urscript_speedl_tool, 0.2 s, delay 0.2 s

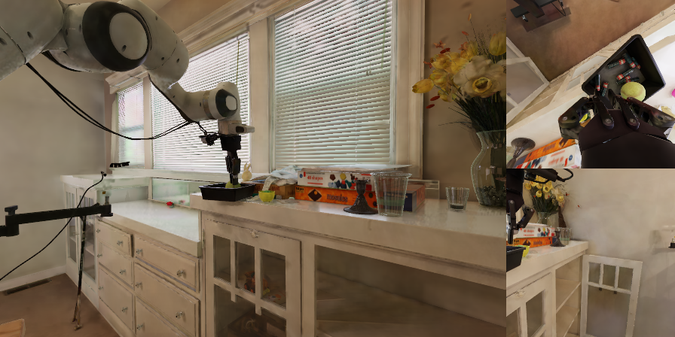R -72 78 913, 5 99 10, -32 -8 94, 30. Camera 152, 0 4 100, 100 1 0

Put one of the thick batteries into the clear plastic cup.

speedl(in_tool([0.002, 0.001, -0.001, 0.00, 0.00, 0.00]), a=5)
rq_move(168)
